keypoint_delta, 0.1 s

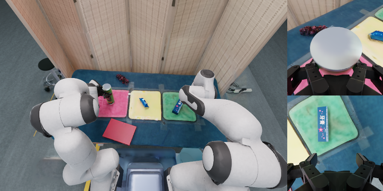R 344 874 518, 3 100 6, 87 0 -50, 80. L -262 964 664, 51 68 53, 73 0 -68, 61. Camera 1123, 2 84 55, 100 -2 0

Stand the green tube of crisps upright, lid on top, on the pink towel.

R500500500504500498496500503 L504504505496499507501499499
